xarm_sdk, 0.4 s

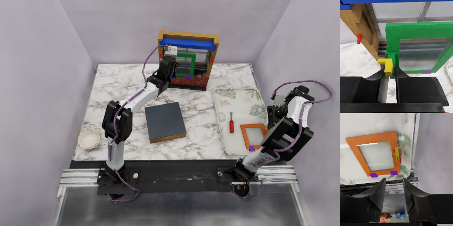R 216 -500 120, 14 -7 -99, -6 -100 6, 37. L 528 28 233, 94 -17 -30, -17 -99 1, 12. Camera -167 47 949, 50 -1 -87, -2 -100 0
right.set_servo_cartesian([215.5, -500.3, 119.8, 176.6, -8.1, -2.8])
right.set_gripper_position(376)
left.set_servo_cartesian([528.3, 27.7, 233.2, 177.6, -72.6, -7.5])
left.set_gripper_position(121)

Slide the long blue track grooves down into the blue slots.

right.set_servo_cartesian([205.8, -507.3, 91.4, 178.8, -1.8, 0.1])
right.set_gripper_position(363)
left.set_servo_cartesian([528.3, 27.6, 233.2, 177.4, -72.6, -7.3])
left.set_gripper_position(0)
